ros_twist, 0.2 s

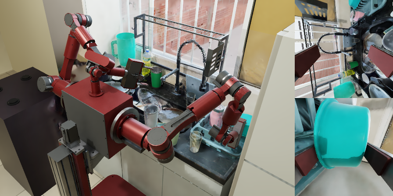R 605 -528 115, 92 5 -38, 38 5 92, 76. L 358 -19 389, 86 -34 -38, -38 7 -92, 92. Camera -634 -850 1125, 63 53 -56, 64 -76 0

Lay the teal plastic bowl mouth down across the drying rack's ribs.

right_twist: {linear: {x: 0.001, y: -0.001, z: 0.016}, angular: {x: 0.00, y: 0.00, z: 0.00}}
right_gripper: {position: 0.091}
left_twist: {linear: {x: 0.000, y: 0.000, z: 0.000}, angular: {x: 0.00, y: 0.00, z: 0.00}}
left_gripper: {position: 0.092}
